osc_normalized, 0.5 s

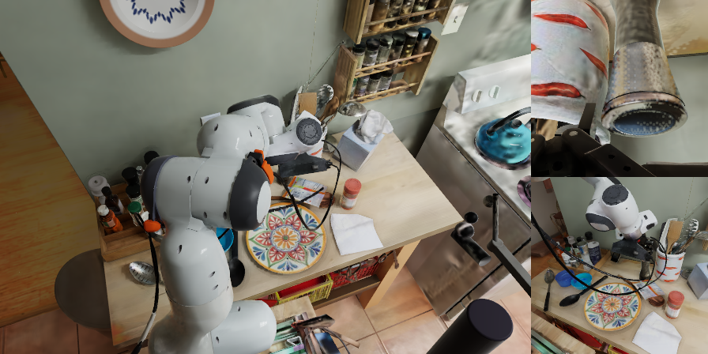R 560 -346 189, 59 -4 -81, 10 100 2, 88. Camera -236 -39 1126, 59 -18 -79, -29 -96 0

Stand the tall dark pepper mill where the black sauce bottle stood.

[0.010, -0.006, -0.015, 0.000, 0.000, 0.000, -0.92]
